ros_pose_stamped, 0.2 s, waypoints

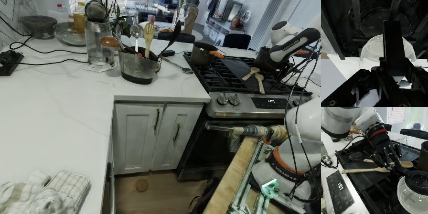R 167 -658 115, -43 -55 -72, 79 -62 0, 28. Camera 221 625 449, 43 -65 -63, -75 -64 15
pose: {position: {x: 0.1675, y: -0.6576, z: 0.1146}, orientation: {x: 0.834, y: 0.405, z: -0.336, w: 0.165}}
gripper: {position: 0.0275}

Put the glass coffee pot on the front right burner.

pose: {position: {x: 0.1673, y: -0.6540, z: 0.1126}, orientation: {x: 0.836, y: 0.406, z: -0.333, w: 0.163}}
gripper: {position: 0.0596}
